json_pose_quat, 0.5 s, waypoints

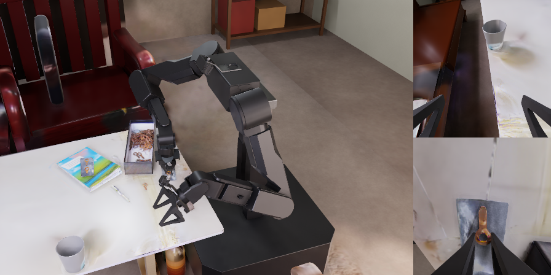R 339 -116 18, -1 1 -100, 99 -17 -1, 19. L 465 299 183, 85 7 -53, -1 -99 -15, 99. Base. Camera 651 1352 1214, -26 -78 -56, -95 31 0
{"right": {"position": [0.339, -0.116, 0.018], "rotation": [0.005, -0.763, -0.646, -0.001], "gripper": 0.019}, "left": {"position": [0.465, 0.299, 0.183], "rotation": [0.063, -0.873, 0.042, -0.481], "gripper": 0.099}, "base": [0.000, 0.000, 0.000]}

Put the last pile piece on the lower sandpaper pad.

{"right": {"rotation": [0.006, -0.763, -0.647, -0.005], "gripper": 0.036}, "left": {"position": [0.466, 0.299, 0.183], "rotation": [0.064, -0.873, 0.040, -0.483]}, "base": [0.000, 0.000, 0.001]}
